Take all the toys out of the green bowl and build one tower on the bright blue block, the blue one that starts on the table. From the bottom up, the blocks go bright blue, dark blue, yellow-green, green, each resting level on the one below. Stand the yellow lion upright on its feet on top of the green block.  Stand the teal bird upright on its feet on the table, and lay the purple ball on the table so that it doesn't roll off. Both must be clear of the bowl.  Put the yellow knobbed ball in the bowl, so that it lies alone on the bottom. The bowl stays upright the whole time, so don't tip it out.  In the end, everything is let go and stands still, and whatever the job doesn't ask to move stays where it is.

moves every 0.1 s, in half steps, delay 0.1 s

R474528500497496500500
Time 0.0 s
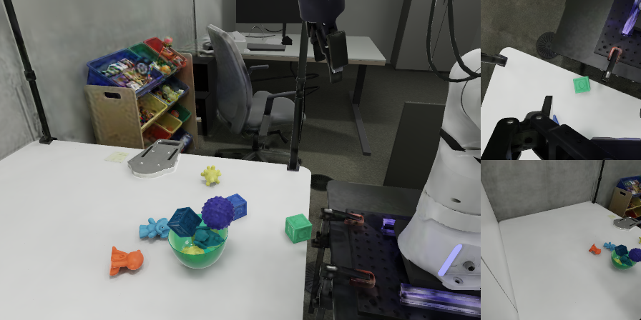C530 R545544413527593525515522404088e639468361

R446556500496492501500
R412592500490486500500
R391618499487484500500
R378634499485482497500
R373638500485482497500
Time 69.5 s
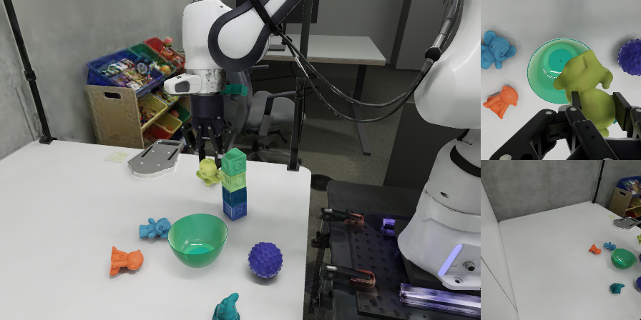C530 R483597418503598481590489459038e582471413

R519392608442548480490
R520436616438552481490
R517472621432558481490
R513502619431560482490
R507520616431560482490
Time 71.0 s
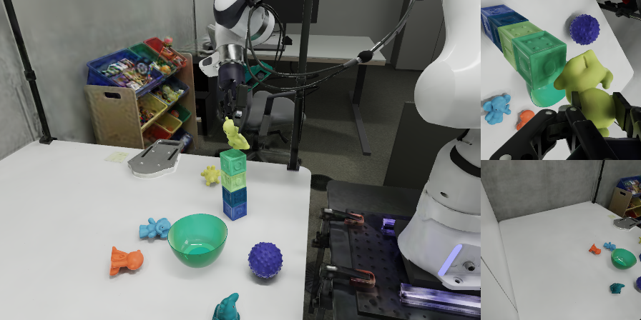C530 R496591450504573432545438436038e583491435

hold
R501498507
R503498510
R503498510
R502500509
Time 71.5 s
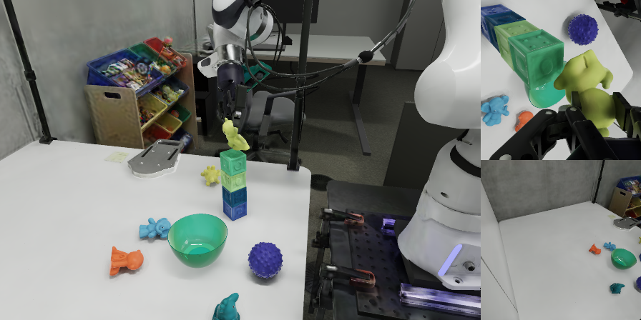C530 R496591449505573432545438436038e583490434

R501500507
R499500506
hold
hold
R496500501
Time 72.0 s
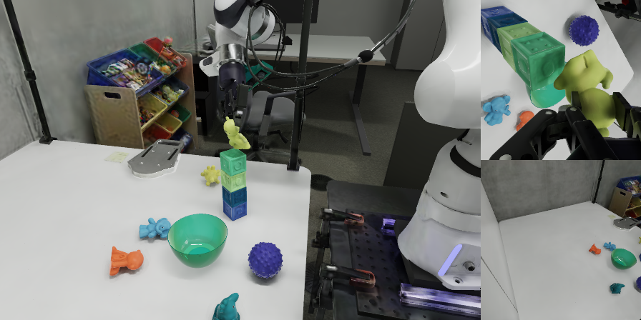C530 R497591450504574432545438436038e584490435

R497500500
Re479488484
Re458476467
R496500498e438466450
R494496499e425462437
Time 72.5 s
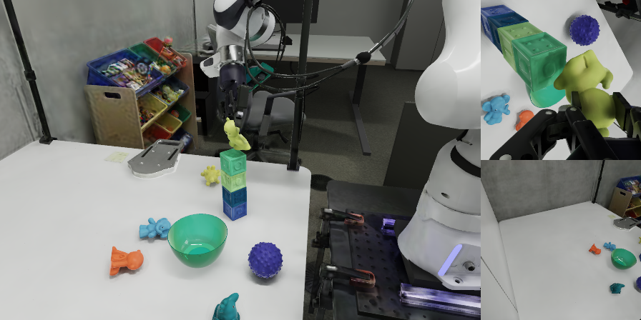C530 R497592450503573432546438436038e581489433

R493490498e420464431
R497488497
R503492495
R509498495
R512506498493502498490
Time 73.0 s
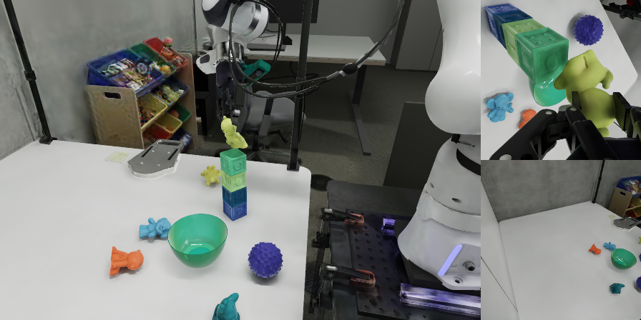C530 R495590450504576435546441434038e571483423

R509510498493502498490
R500510497
R492510494
R491508495
R493504498
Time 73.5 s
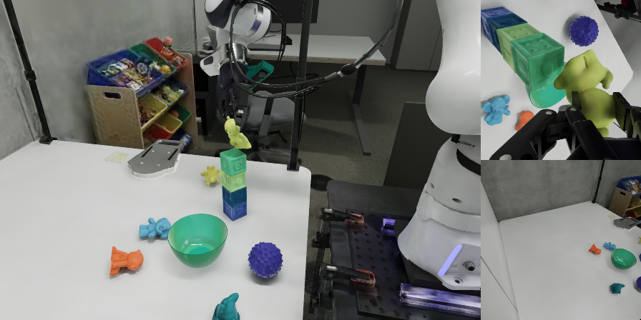C530 R497590450504573432545438436038e570484423

R494500502
R495498507
R496498508
R498498507
hold
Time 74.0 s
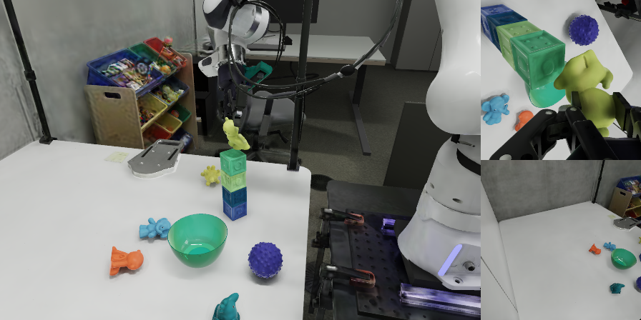C530 R496591450504573432546438436038e570484423

hold
hold
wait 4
R493514511491502508490
R485528520479500515490
R487540519481500515490
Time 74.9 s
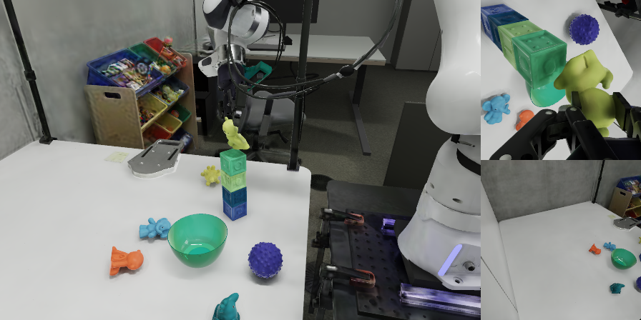C530 R496591450504572431546438437038e570485424

R488548517485500513490
R492536509490500510490
R491518505494498508490
R491502502498498507490
R494494502501498507490
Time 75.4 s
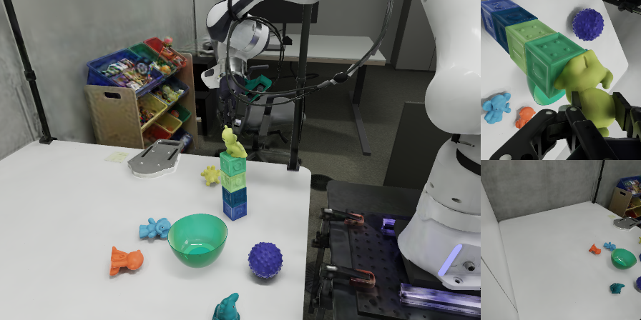C530 R495598453500567426547435441038e568492430

R494496499501498507490
R496496498499498506490
R496498498
hold
hold
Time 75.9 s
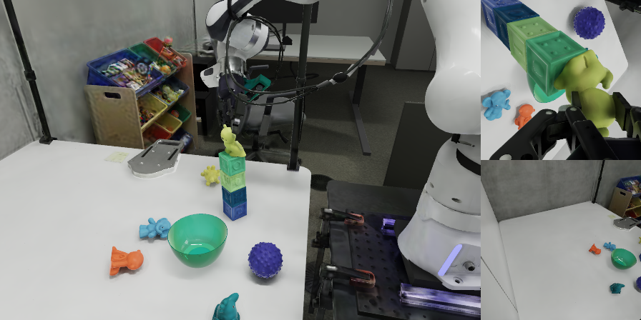C530 R494598453500567426549435441038e568492430

hold
hold
hold
hold
hold
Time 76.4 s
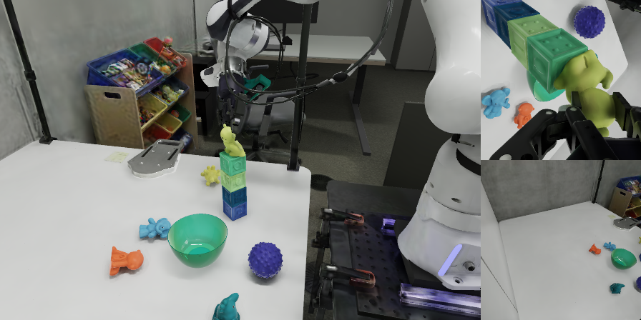C530 R494597453499567426550436442038e569492430

hold
R502500499500500500540
R502500499500500500540
R502500499500500500540
R502500499500500500540
R502500499500500500531
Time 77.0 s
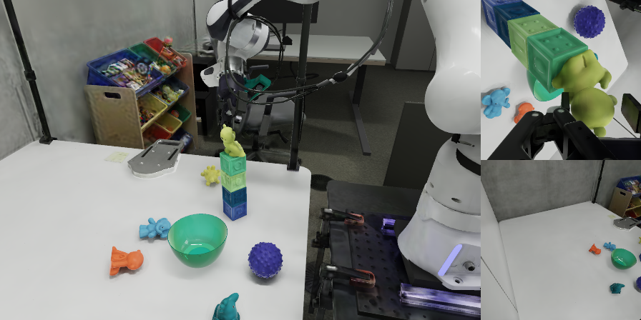C530 R494597453499567426550436442062e569492430

R502500499500500500522
R502480522500500500512
R502460543
R491466574511492501500
R483482599520484499500
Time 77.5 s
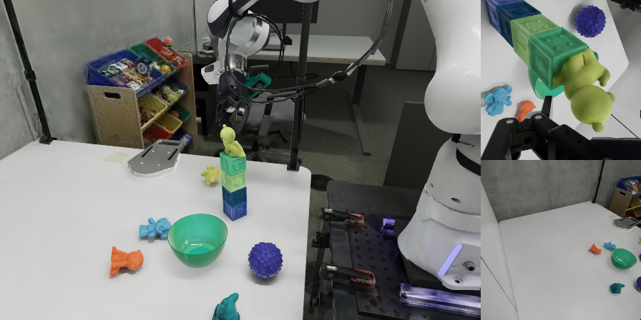C530 R494595456498568426550437441088e568493431

R468540606536472499500
R453594603547462497500
R441636598556454498500
R431656598561452499500
R430658601564452499500
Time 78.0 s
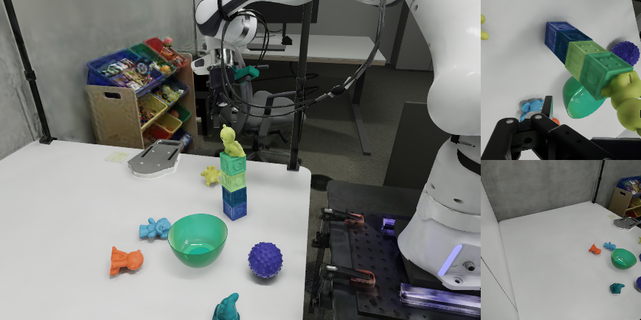C530 R488603473508584446562454436088e562500432

R433652607564452499500
R440638606561454499500
R445628603558456501500
R461610579544468500500
R477596557530478499500
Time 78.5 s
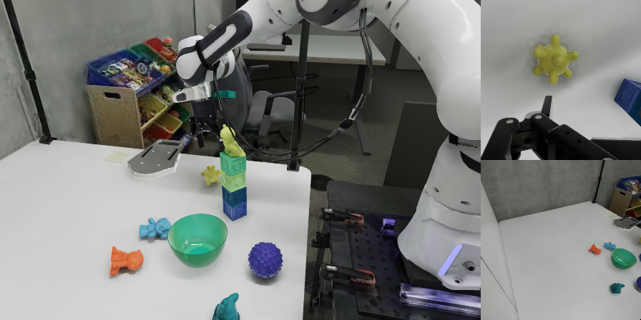C530 R477630489516598485579478443088e550512430

R488562539517486499500
R493534532512492498500
R493512526509494498500
R492502522509494498500
R491502518506494498500
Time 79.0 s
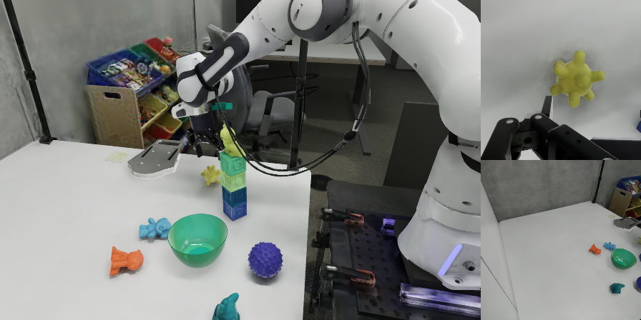C530 R476639493516598493582483446088e547518430

R493504514506496498500
R495508509506496498500
R498508507
R498506504
R498504504
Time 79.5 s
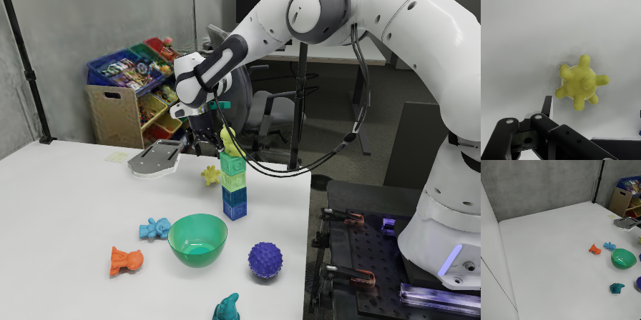C530 R475640494517598496584483448088e547519429

hold
hold
hold
hold
hold
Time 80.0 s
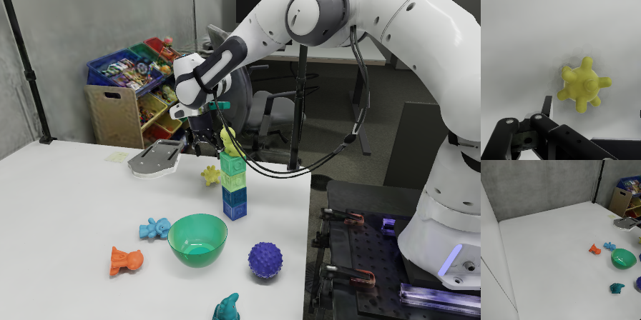C530 R475640495517598496584484448088e546520429

R503526495
R508552494
R512574493
R515584493
R513578494
R510568497
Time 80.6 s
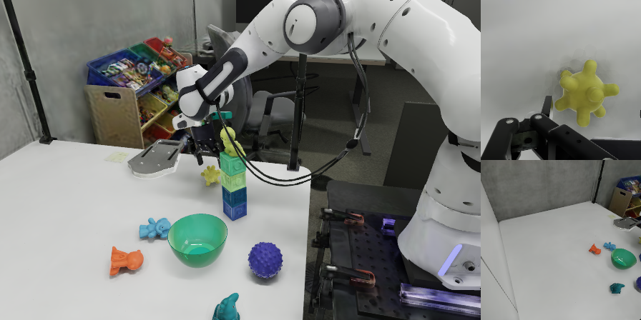C530 R476650494517598496584483448088e546524430

R504540502
R500518503
R497502505
R495496504
R497496503
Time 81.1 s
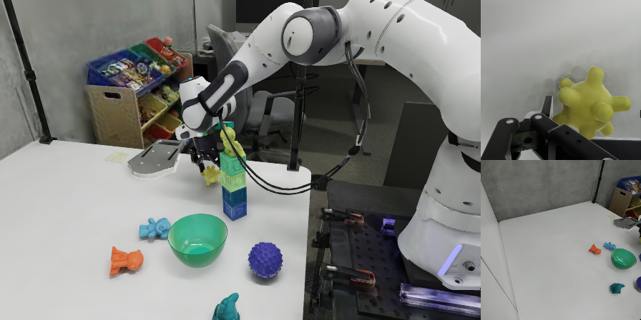C530 R477657494517599496584484448088e545529431

hold
hold
hold
hold
R500500497499502498460
R500500497499502498460
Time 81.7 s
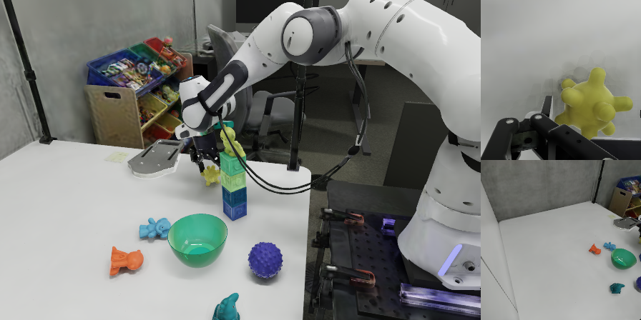C530 R477657494516599496584484448087e545529431

R500500497499502498460
R503498497499500498460
R503498497499500498460
R503500497500500500469
R502502499500500500471
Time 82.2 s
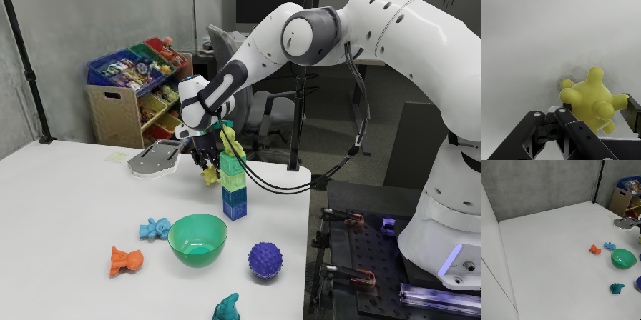C530 R477656494517598496583483448055e545529430

R502502499500500500471
R502472499500500500471
R502444499
R500402497
R501368492
R496354451497510500490
R491356414496518498490
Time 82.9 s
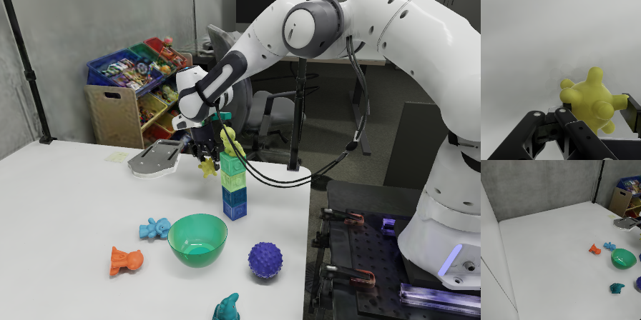C530 R475647496516599498583485447055e545524429

R486376369496528498490
R481394342495532497490
R481408326495536497490
R484414324495538497490
R496422325496540498490
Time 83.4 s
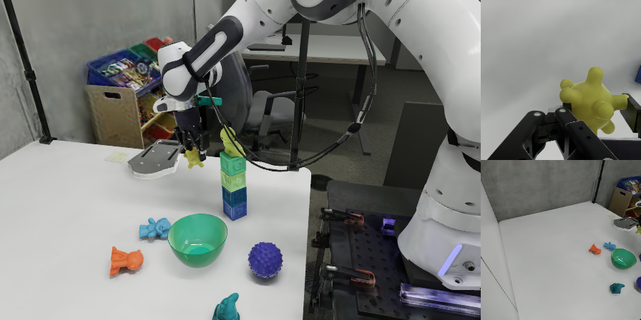C530 R465628475515599494573485433054e545506422

R505428327496542498490
R523442326497544500490
R533456326498546501490
R549474327501546502490
R562486330501544502490
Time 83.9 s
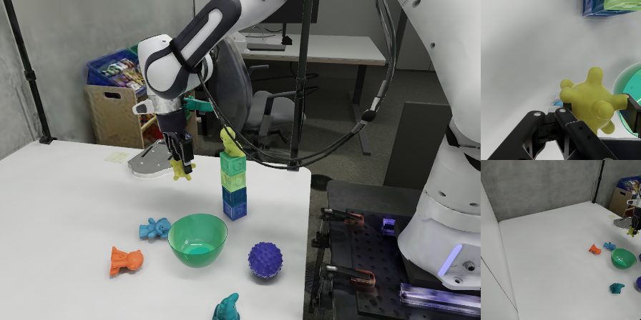C530 R462620442515598489553482417054e546492410

R572496332501544502490
R579500334501544504490
R575522358501540504490
R569542379503534503490
R554556424503524503490
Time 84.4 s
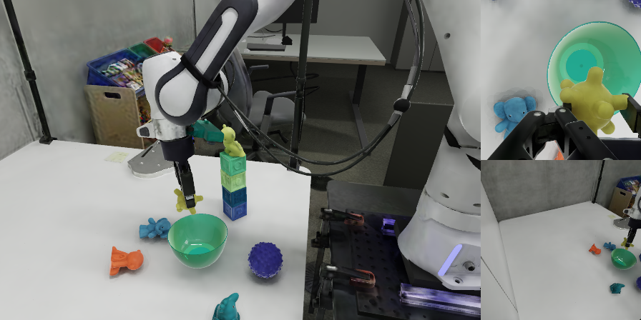C530 R470625411512598485530482406054e548483400

R537564460501516504490
R521544488501510504490
R511524504500508503490
R504506507500506503490
R499494506
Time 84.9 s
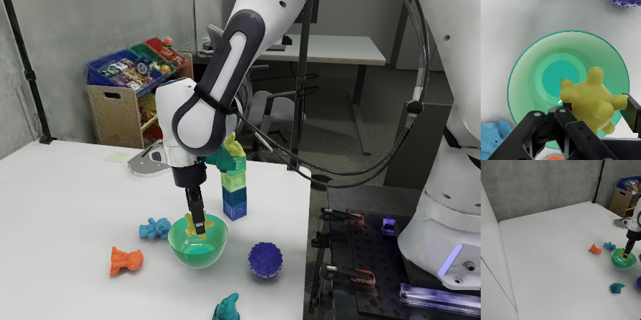C530 R476635403511598485523483404054e546484398

R497490505
R498490504
R500490503
R503492503
R504492502
